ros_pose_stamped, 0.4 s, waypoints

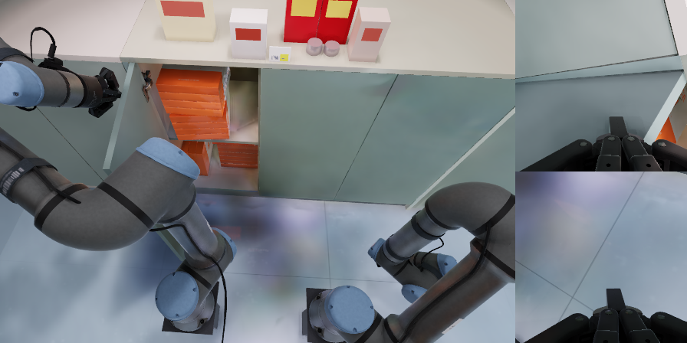R 254 -448 233, 32 45 -83, 51 -82 -24, 0. L 464 426 864, 67 -13 -73, 64 -38 66, 0. Camera -111 7 1454, 51 3 -86, 7 -100 0
right_pose: {position: {x: 0.2541, y: -0.4482, z: 0.2333}, orientation: {x: -0.929, y: -0.233, z: -0.219, w: 0.186}}
right_gripper: {position: 0.0002}
left_pose: {position: {x: 0.4642, y: 0.4256, z: 0.8637}, orientation: {x: 0.786, y: 0.495, z: 0.270, w: 0.253}}
left_gripper: {position: 0.0002}

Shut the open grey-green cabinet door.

right_pose: {position: {x: 0.2539, y: -0.4481, z: 0.2332}, orientation: {x: -0.929, y: -0.233, z: -0.219, w: 0.186}}
right_gripper: {position: 0.0000}
left_pose: {position: {x: 0.4773, y: 0.4033, z: 0.8606}, orientation: {x: 0.772, y: 0.502, z: 0.287, w: 0.262}}
left_gripper: {position: 0.0000}
